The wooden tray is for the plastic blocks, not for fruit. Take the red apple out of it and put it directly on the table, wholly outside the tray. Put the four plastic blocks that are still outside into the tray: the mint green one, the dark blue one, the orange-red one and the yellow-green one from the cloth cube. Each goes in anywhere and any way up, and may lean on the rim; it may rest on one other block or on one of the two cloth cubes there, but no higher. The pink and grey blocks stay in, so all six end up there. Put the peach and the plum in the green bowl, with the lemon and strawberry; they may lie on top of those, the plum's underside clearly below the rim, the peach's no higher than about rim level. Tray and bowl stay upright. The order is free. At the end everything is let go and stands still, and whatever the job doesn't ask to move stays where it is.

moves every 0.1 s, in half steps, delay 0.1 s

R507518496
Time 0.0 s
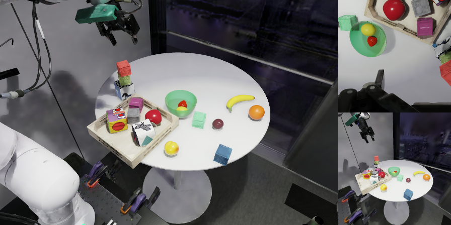C546 R461604437525596510407521530087e412534314

R513536491
R523562487500506503500
R532578482500510506500
R533574483501512507500
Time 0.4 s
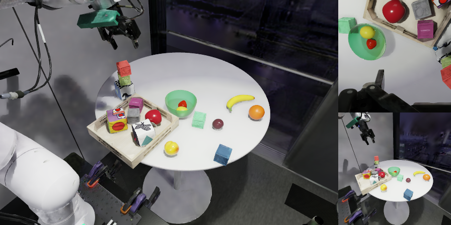C546 R462607436525596509407521530087e412534314

R533578483501514510500
R532580482502518511500
R532584482501520513500
R526568484501516510500
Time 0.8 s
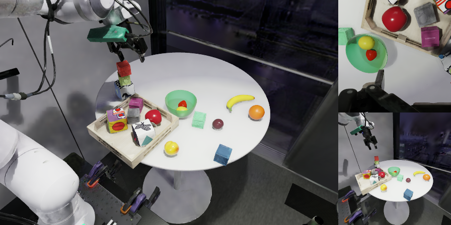C546 R467621433521598506408517535087e414534317

R526570487501516510500
R526574487502518511500
R529582484501520513500
R526568487501518510500
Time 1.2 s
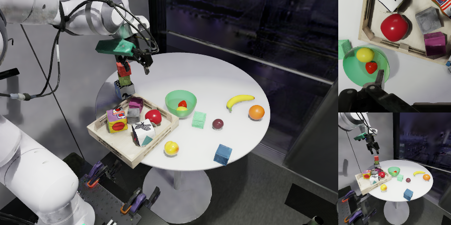C546 R471632430516599504410513541087e417534320

R529570487501518510500
R529574487502518511500
R531582483501520513500
R528568486501518510500
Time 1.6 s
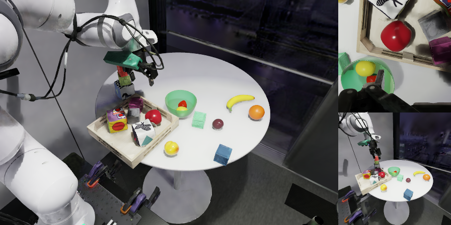C546 R475643428511599502412509548087e421535324

R528572486501518510500
R527574489501520510500
R529580487501520510500
R525570488501518510500
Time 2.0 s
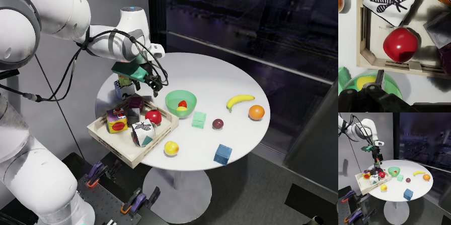C546 R478653425507600501415505553087e425535328

R522564491501514507500
R517556495501512507500
R514548498501510504500
R511540498501508504500
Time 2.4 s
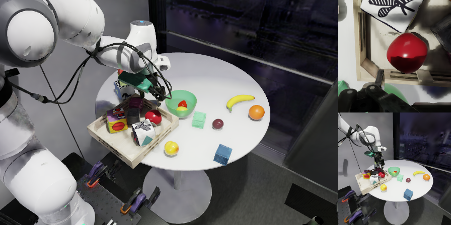C546 R482665423503600500419502558087e430537334

R511534498503508503500
R510528499503508503500
R509522498501508501500
R509520498501506501500
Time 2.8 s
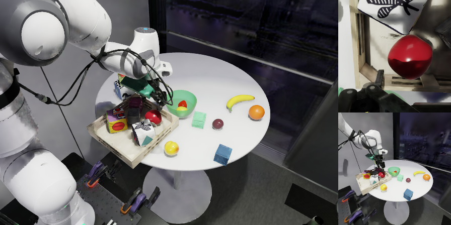C546 R483670423501600500420501560087e433538337

R509518498501506501500
R509518498501506501500
R509516498501506501500
R507510499503506500500
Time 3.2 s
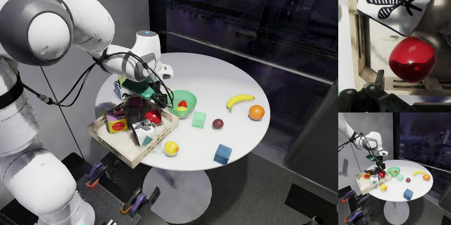C546 R483673422500600499420501560087e434539338

R506506500503506500500
R506502500
R504500499
R504500499
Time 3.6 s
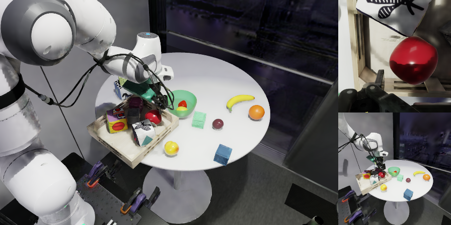C546 R484674422500600499421501561087e435539339

hold
hold
hold
hold
hold
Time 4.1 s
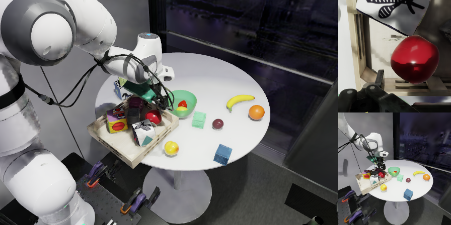C546 R484674422500600500422500562087e435539339

hold
R500514500
R501530499
R501548499
R503558500
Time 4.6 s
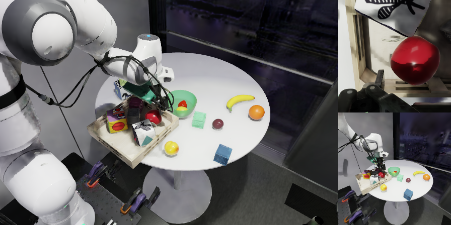C546 R484676422500600501422500563087e435540339

R504558502
R504552502
R506542503
R506532503
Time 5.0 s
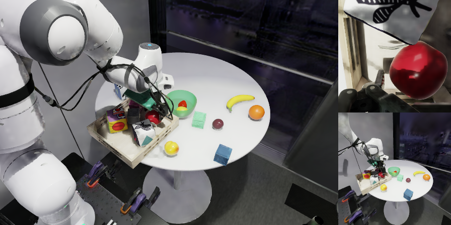C546 R484683422499600501422499563087e438542343

R506526503
R507522502
R507522502
R507522502
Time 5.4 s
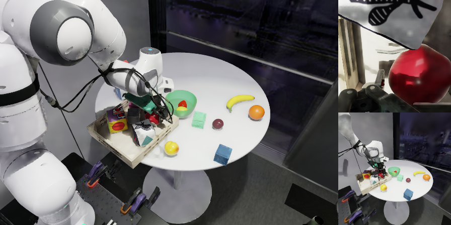C546 R484687422499600501423498563087e440543345

R507520502
R507514502
R507508502
R506504503
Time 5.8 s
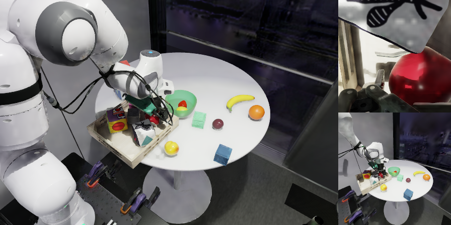C546 R484689422499600501423498563087e441544347

R506502503
R506502503
R504502504
R501502504
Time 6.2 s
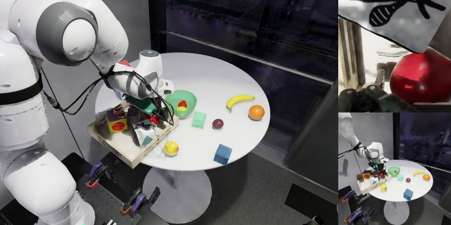C546 R484690421500600501422500563087e441544347

R501502504
hold
hold
hold
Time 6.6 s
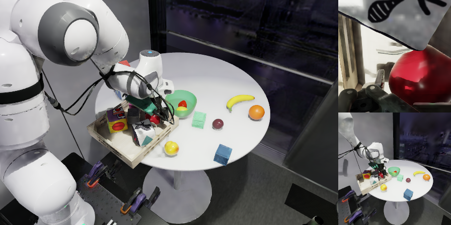C546 R484690422500600500422500562087e442544347

hold
hold
R499498499500500500460
R499498499500500500460
R499498499500500500460
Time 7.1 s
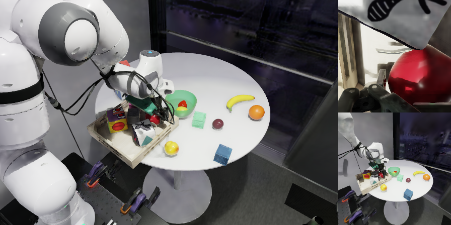C546 R484690422500600500422500562084e442544347

R497498497499500501460
R499486501499500501460
R500472506499500501460
R498452504
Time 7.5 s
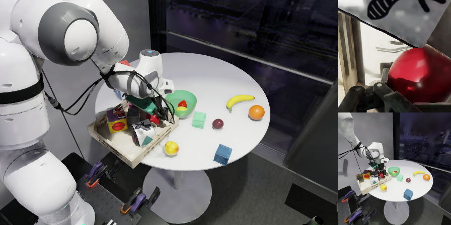C546 R485690423501600501422500562075e442544347

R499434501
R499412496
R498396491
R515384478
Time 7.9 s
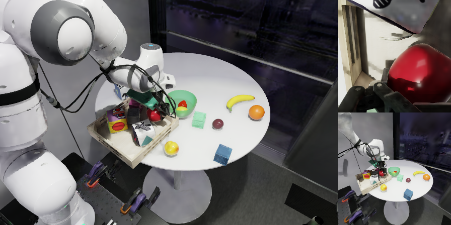C546 R486683424501600500422501562075e440543344

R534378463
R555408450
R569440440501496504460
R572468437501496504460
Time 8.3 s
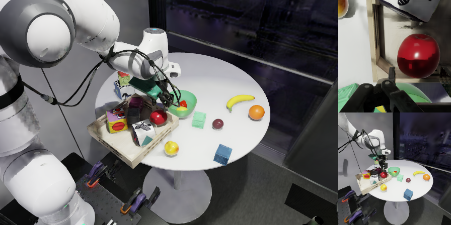C546 R493668420503600500423502564056e435539337

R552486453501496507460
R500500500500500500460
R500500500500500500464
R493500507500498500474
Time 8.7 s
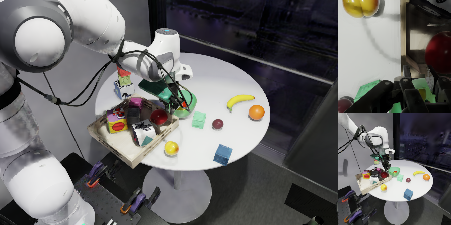C546 R501666414503600499424503565020e436538335

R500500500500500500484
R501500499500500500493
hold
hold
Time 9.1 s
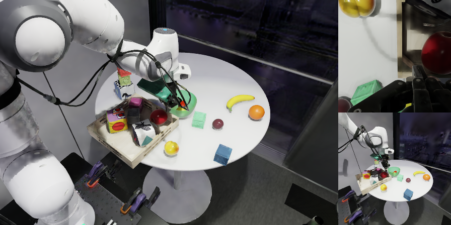C546 R500666415503600500424503565000e435538335

R487502509500504500540
R472504523501508501540
R462514529500512503540
R457520533501514504540
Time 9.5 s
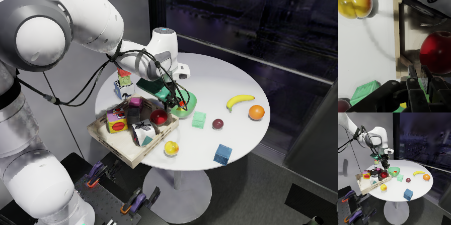C546 R500667415503600499425503566012e435538335

R463524531501512504540
R470522527503512503540
R478518526503510503540
R482514525504508502539
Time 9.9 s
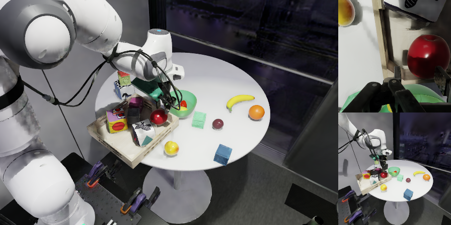C546 R494669418502600499429502570048e436539337

R482512525504508502530
R482512525504506502521
R482512525503506503512
R485510522503506503500
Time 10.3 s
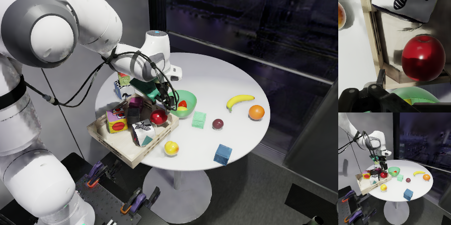C546 R492672420501600499432502573086e436539338

R489506518504504502500
R492504515
R494502514
R492500512
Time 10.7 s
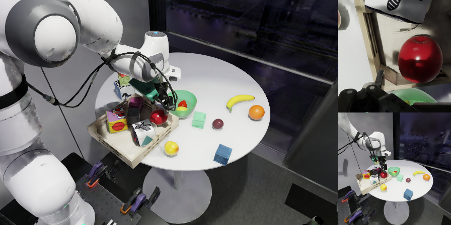C546 R491672421501600499433502574087e437540339

R492500512
R494502511
R494502508
R496502504
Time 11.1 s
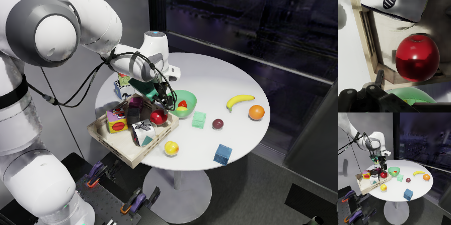C546 R490672422501600500433501575087e437540339

hold
hold
hold
hold
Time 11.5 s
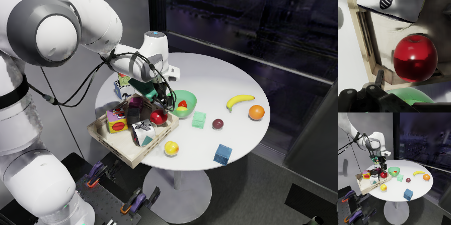C546 R490673423500600500434500575087e437540340

R500516500
R501534501
R500554500
R500562497
R500560497
R502550496
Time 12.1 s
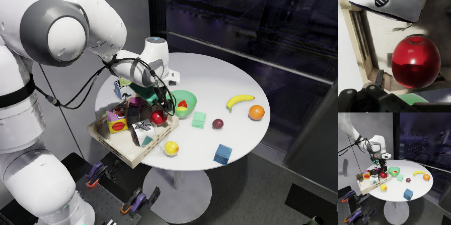C546 R490679423500600501434499575087e439542343

R503540494
R505530493
R505524493
R505520493
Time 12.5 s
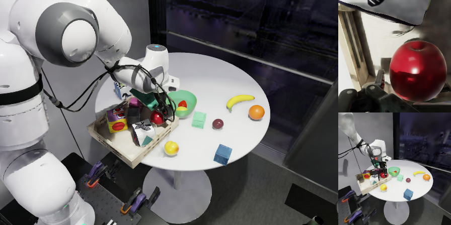C546 R489686424499600501434498575087e442544346

R506520492
R506520492
R506516492
R506512492
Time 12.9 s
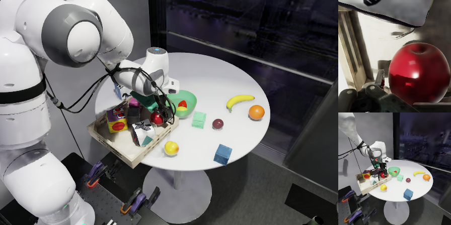C546 R489688424499600501434498575087e443545348

R508506490
R508502490
R508500490
R508500490
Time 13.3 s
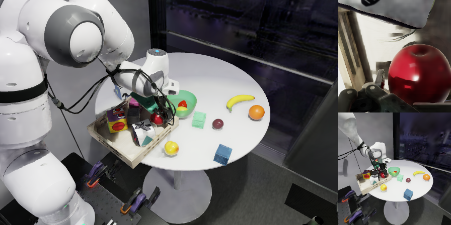C546 R489689424499600501434498575087e444546348

R506500492
R503500494
R500500494
hold
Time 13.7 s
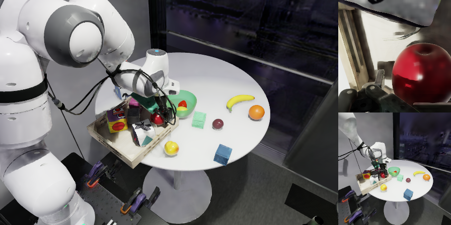C546 R490689423500600500433500575087e444546348

hold
hold
hold
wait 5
R500496500499500501460
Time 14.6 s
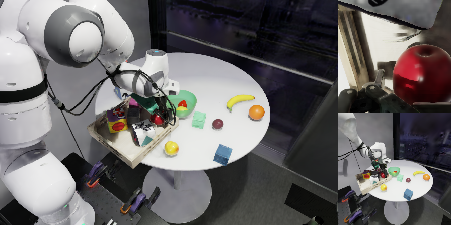C546 R490690423500600500433500575087e444546348

R500496500499500501460
R500496500499500501460
R499496499499500501460
R496484496499500501460
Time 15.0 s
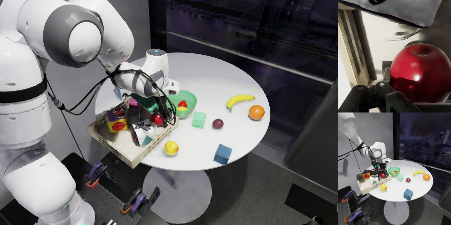C546 R490689423501600501433500575071e444545348

R493470490499500501460
R493444490499500501460
R492422491
R502390485
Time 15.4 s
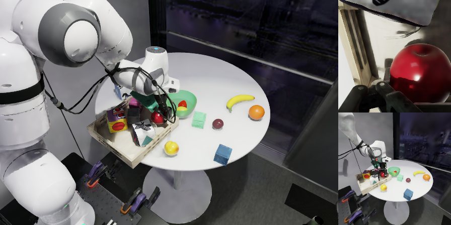C546 R490686423501600500433501575070e442544346

R511364479
R534386466
R556418455
R571452447501498507490
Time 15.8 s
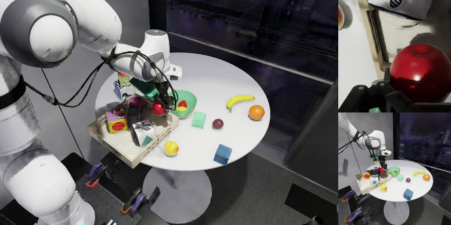C546 R494669420503600500435502576070e436539338

R556482460501496507490
R556504463501496507490
R558516466501494507490
R566524462501494507490
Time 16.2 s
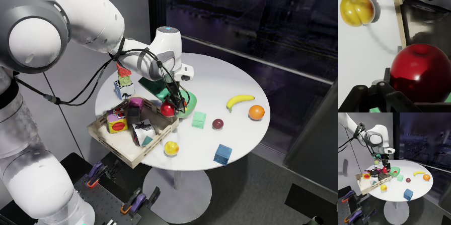C546 R503665412503600500435502576070e435538333

R558526472501496507490
R564534472501496507490
R568540476503496506490
R579544474504494504490
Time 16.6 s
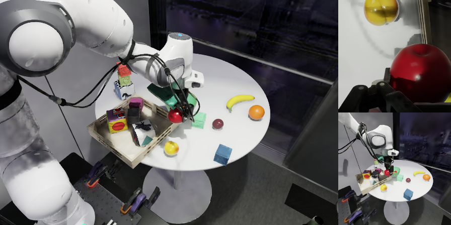C546 R511667404501600498435502576070e438539333

R569540484504494504490
R573544482506494503490
R576550482504496502490
R579552480504496502490
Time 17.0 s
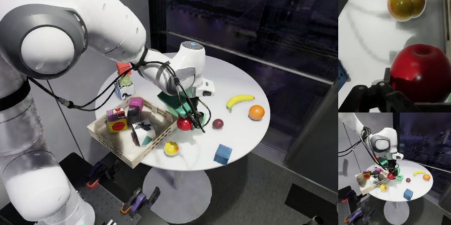C546 R520671398501600498435502576070e443540335

R569548484504496502490
R554556494504494502490
R538558506506494503490
R528558513506494503490
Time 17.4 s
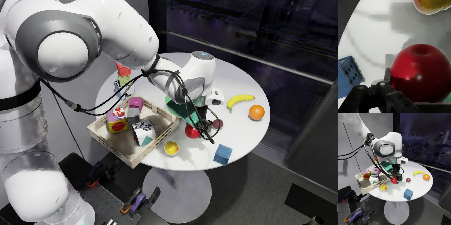C546 R528677393501600498435502576070e448543337

R523554514506496503490
R523548514504496502490
R522542512504496502490
R522536512506496500490
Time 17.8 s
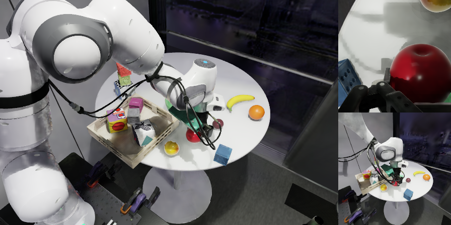C546 R529683392500600498435502576070e452545340

R521534511506496500490
R521532511506496500490
R519534509504496502490
R518528511504496502490
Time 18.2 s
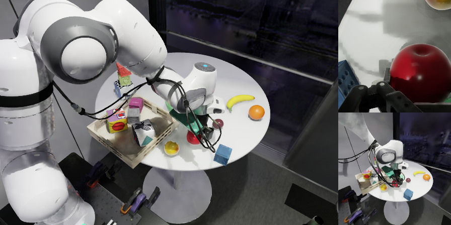C546 R529686392500600498435502576070e453546341

R518524511504496502490
R519518512504496502490
R518514511506496500490
R518514511506496500490
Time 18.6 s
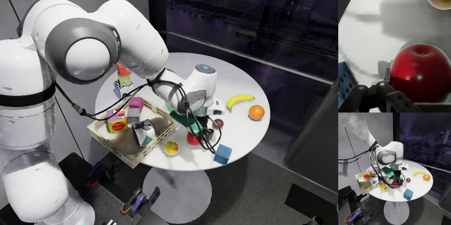C546 R530688392500600498435502576070e454547342

R515514511506496500490
R514514509
R510512508
R504506507
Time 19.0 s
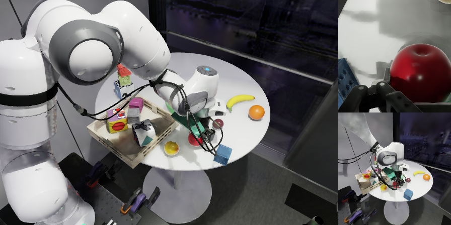C546 R532689393500600500434500575070e456548342

R500502506
R497498506
R497496503
R497496500
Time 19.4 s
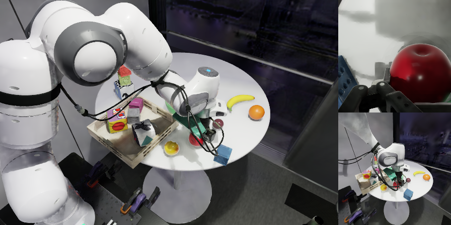C546 R532690394500600500434500575070e457549343

R497496497
R497496497
R497496497
R497496497
R496496498
R496496498
R496496498499500501516
R497494497499500501516
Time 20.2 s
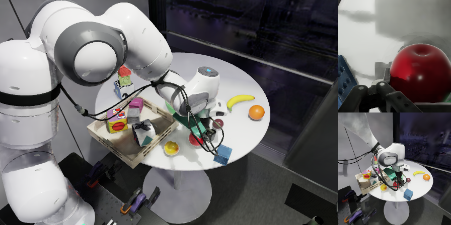C546 R532690394500600500434500575070e457549343

R497476497499500501516
R497456497499500501510
R504434504499502501500
R512418511499504501500
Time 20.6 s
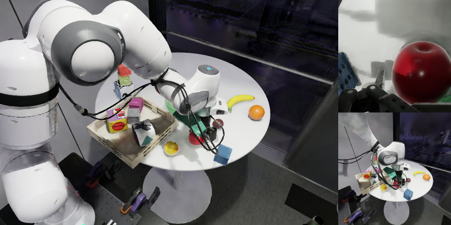C546 R533687394500600501434500575086e456548342

R533422527499510501489
R549434539497518503489
R560450548497522503492
R550474541496520504500
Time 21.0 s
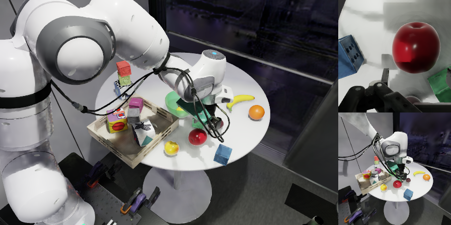C546 R537675398501600502436499577075e453546340

R559496547496520504500
R567514556496522504500
R573520563496524504500
R567522558496520504500
